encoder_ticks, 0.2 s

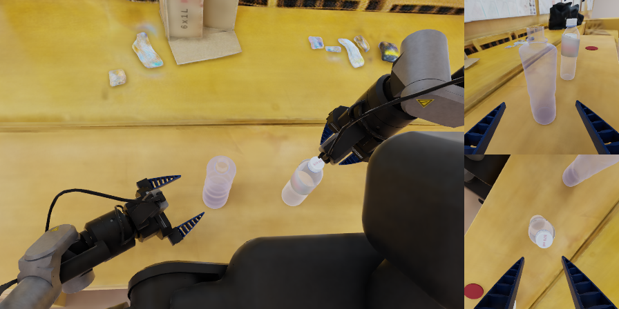R joints -82 -63 58 -118 86 -88 36, 331 -113 286, 2 12 -99, 78 62 10, 54. L joints 10 63 -30 -94 -10 -46 52, 282 198 143, 51 -83 -20, -86 -51 -6, 100. Camera 0 206 958, 43 -13 -89, -6 -99 12
1117,1326,2705,708,3030,1042,2463,54,2166,2769,1707,973,1931,1522,2635,100

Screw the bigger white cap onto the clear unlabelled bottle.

1058,1354,2757,728,3018,1031,2436,54,2167,2721,1711,1012,1948,1473,2651,101
